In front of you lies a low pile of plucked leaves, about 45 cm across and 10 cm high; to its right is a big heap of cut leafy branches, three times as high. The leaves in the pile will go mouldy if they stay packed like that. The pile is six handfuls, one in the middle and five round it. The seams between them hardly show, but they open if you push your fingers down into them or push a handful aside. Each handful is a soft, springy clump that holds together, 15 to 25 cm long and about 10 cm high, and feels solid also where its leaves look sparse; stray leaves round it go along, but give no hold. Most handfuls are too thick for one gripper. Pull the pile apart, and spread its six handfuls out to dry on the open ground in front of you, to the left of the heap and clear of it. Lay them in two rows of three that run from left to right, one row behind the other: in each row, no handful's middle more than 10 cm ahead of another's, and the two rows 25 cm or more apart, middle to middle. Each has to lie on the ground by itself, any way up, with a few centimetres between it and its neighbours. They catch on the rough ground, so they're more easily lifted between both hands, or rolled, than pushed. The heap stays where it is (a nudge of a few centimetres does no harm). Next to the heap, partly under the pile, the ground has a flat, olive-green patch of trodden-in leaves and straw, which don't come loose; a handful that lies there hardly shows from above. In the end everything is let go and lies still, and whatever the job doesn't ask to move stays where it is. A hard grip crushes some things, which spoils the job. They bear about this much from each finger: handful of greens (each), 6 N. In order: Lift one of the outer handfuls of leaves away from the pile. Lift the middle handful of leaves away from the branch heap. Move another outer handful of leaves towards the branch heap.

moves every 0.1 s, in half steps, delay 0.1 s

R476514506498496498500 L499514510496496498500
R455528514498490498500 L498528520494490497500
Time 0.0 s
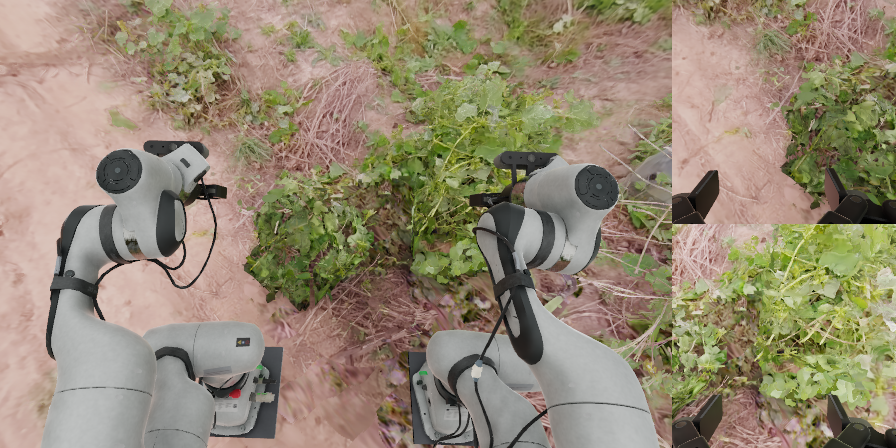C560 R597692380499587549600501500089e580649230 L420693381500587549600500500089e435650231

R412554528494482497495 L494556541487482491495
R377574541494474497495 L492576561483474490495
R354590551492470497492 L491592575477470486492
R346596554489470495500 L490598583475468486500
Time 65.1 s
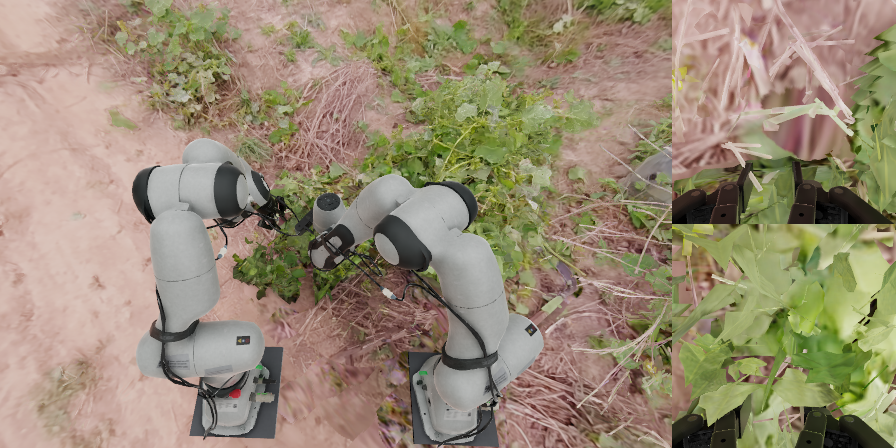C560 R493811400496600503561500579046e545656344 L453808428535594495550486586037e430655358

R496498504 L521500492
R496496504 L527500489
R496496504 L533500487
R496496504504500504500 L535502485
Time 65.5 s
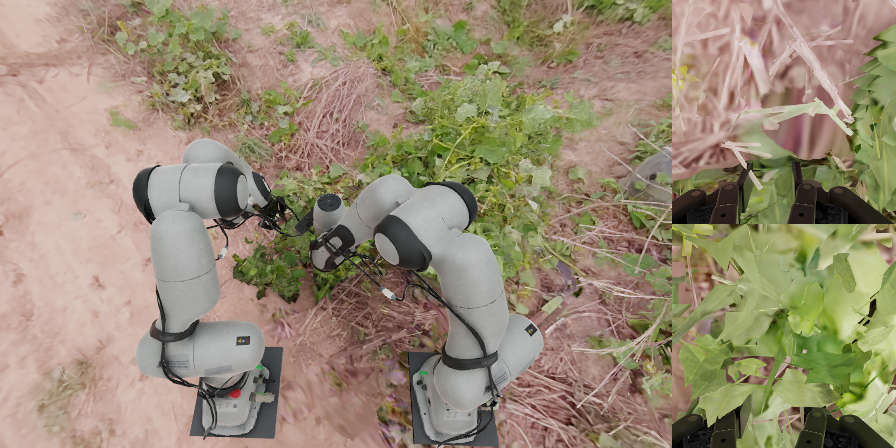C560 R493812400495600503561500579046e545656344 L453808428534594496549486586037e431655357

R500500500500500500500 L500500500
L500500500500500500500
R500498500
R502496498
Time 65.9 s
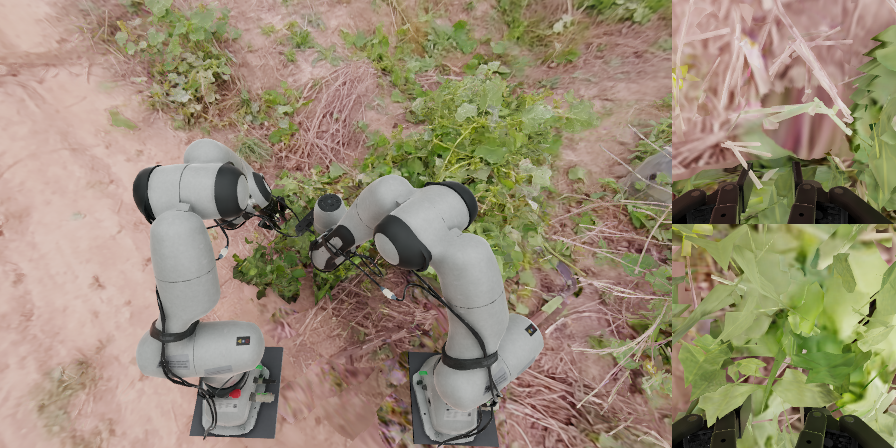C560 R493812400495600504561500579046e545656344 L453808428533594497549485586037e431654357

R502496498
R504494496
R504492496
R505490493
R505490493
R507488493
R507486491
R509484491
R509482491
R511480489
R509476489 L504498498
R509474491502500502500 L506496495
R507464491 L510490495
R505456491502500504500 L511482493498500500500
R503446492 L509470493
R501438492 L507458493
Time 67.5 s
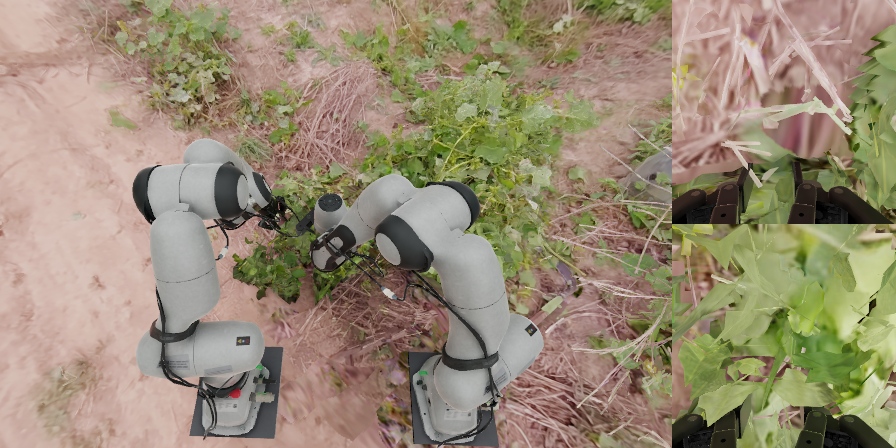C560 R494810400495600504561500579046e546655344 L453808428533594497549485586037e431654357

R499432492 L503452492
R497426490 L499448488
R499414484 L495438486
R496402482 L495430484
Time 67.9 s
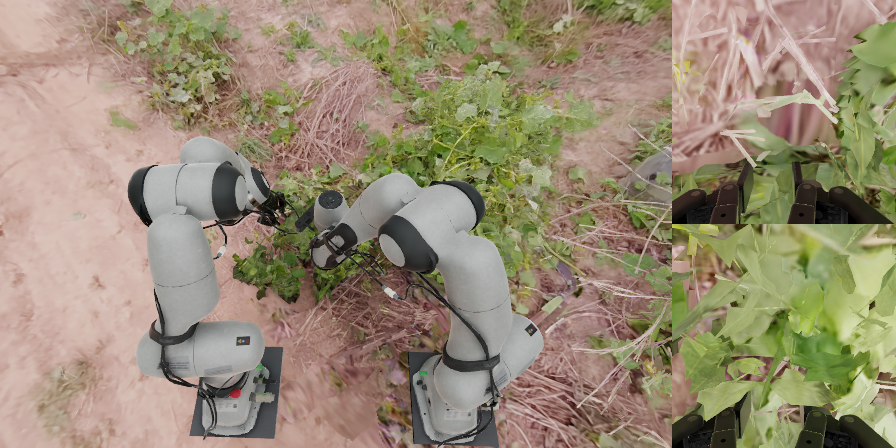C560 R493805401494600506561499579046e547652341 L453801428534594498549484586037e431650354

R496392482 L495422484
R498386480 L492416483494502505500
R498388480 L494418482494502505500
R500392480 L494424482494502505500
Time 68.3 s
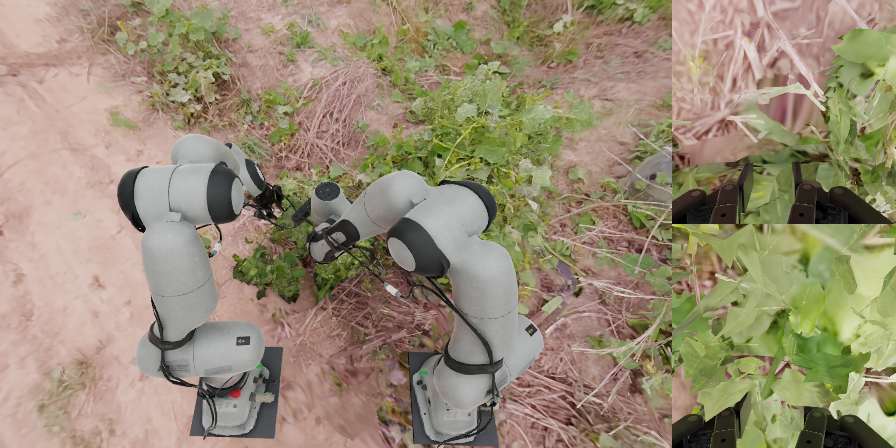C560 R491796401494600506561499579046e550647338 L452792429535594498549484586037e431645349

R502408480 L496440482
R502424480 L498454482496500504500
R504444480 L499474484496500504500
R504460480 L501490484496500504500
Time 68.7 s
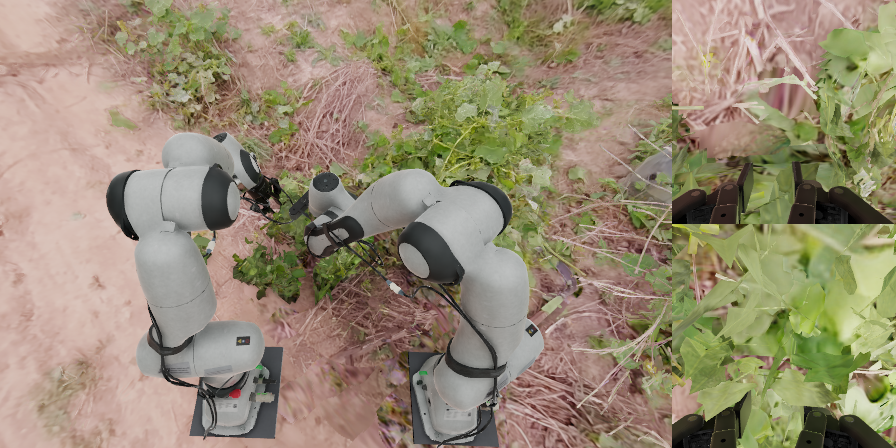C560 R491785401495600506560498580046e553641333 L451781428535593498549484586037e431639342

R504470482 L501500486494500505500
R505474484 L501502488494500505500
R505472484 L501502490494500505500
R505474488 L501502492496500504500
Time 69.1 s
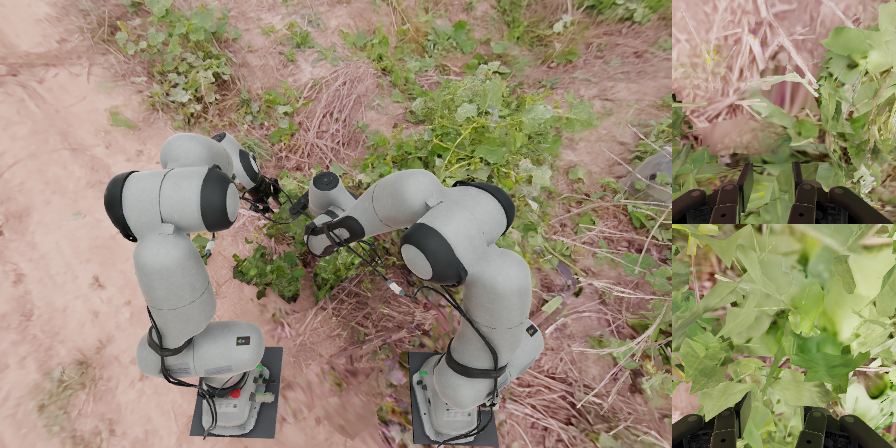C560 R491783400495600506561499579046e554640332 L451780427535593498549484586037e431638341

R505478489 L502500496
R505486491
R503496494
R504506496 L496498502
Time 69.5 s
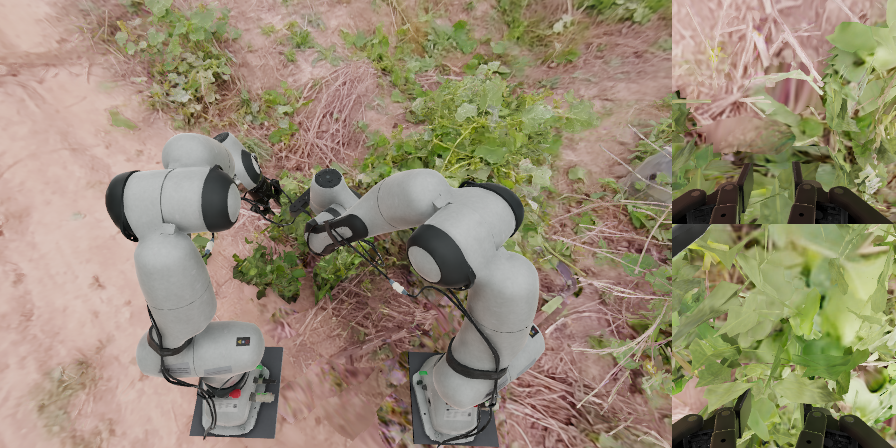C560 R491779399493600505562500579046e556638330 L452781426534594495549486586037e432638341

R504510498 L492498505
R504512500 L490500505
R502508502 L492500503
R500508504 L496500502
